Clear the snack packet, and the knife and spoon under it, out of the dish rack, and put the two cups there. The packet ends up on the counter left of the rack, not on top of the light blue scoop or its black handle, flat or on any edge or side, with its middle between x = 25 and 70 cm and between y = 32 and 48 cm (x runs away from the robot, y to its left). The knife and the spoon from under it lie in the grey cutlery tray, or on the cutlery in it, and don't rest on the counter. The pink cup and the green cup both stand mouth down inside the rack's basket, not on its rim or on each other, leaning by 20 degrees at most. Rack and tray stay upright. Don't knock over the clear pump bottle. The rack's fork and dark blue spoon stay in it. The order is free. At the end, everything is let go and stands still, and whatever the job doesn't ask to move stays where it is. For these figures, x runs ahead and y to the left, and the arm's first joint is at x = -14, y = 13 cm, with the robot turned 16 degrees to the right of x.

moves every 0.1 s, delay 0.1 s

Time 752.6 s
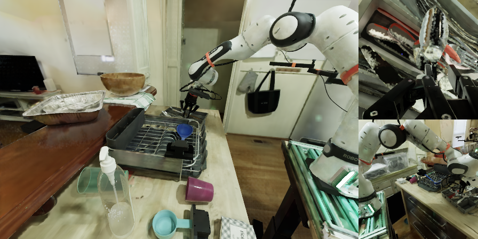C526 R512604468472593475407467485025e603488407

R501498500
hold
hold
hold
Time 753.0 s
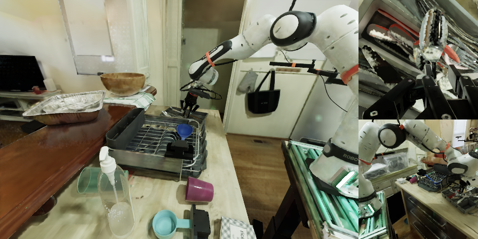C526 R512604468472593475407467485025e604487407

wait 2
R500486500
R500471500
R499460493502496499540
R499455485502492499540
R498459470505485498540
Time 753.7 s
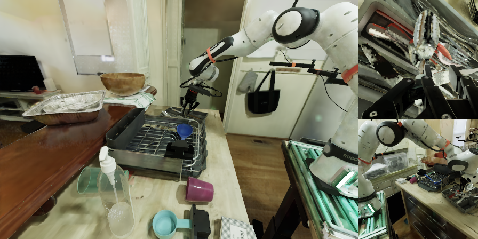C526 R511597468471593476407466483032e604484405

R497465458507479498540
R496471450509474497533
R496474447510472497524
R497474448511472497515
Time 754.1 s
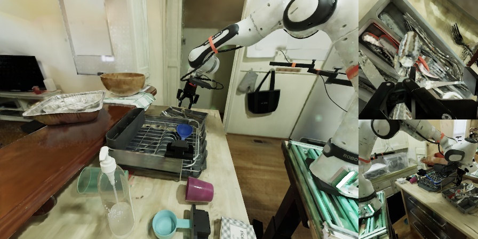C526 R508586457475594476412468464069e606475399

R498473450511472497506
R499473450511472498500
R499473450511472498500
R499475447511473498500
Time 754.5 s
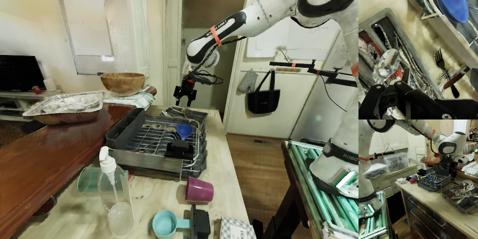C526 R506578441483596479425473439080e607467390

R499477445511473498500
R499480441511474499500
R498483437510475499500
R498487433510476500500
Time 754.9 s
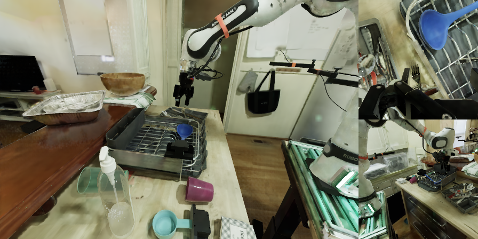C526 R504571423489598483444480420080e609461381

R497489430511476500500
R496491428511477501500
R495492426511477502500
R495491426511478502500
